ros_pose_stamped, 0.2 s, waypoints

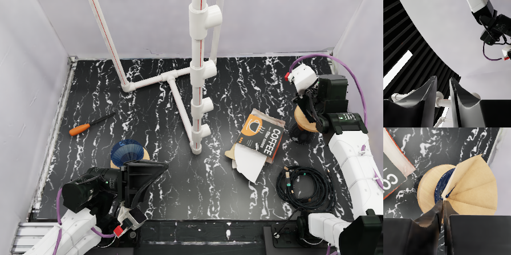R 340 -316 231, 78 0 -63, 37 -80 46, 0. L 77 104 360, -21 -93 28, 51 -35 -78, 17. Camera -171 20 976, 50 2 -86, 1 -100 -2
right_pose: {position: {x: 0.3396, y: -0.3159, z: 0.2308}, orientation: {x: 0.856, y: 0.282, z: 0.411, w: 0.134}}
right_gripper: {position: 0.0003}
left_pose: {position: {x: 0.0770, y: 0.1040, z: 0.3598}, orientation: {x: 0.244, y: 0.546, z: -0.786, w: 0.156}}
left_gripper: {position: 0.0173}

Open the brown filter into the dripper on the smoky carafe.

right_pose: {position: {x: 0.3358, y: -0.3150, z: 0.2208}, orientation: {x: 0.863, y: 0.285, z: 0.396, w: 0.129}}
right_gripper: {position: 0.0000}
left_pose: {position: {x: 0.0769, y: 0.1040, z: 0.3599}, orientation: {x: 0.244, y: 0.546, z: -0.786, w: 0.155}}
left_gripper: {position: 0.0180}
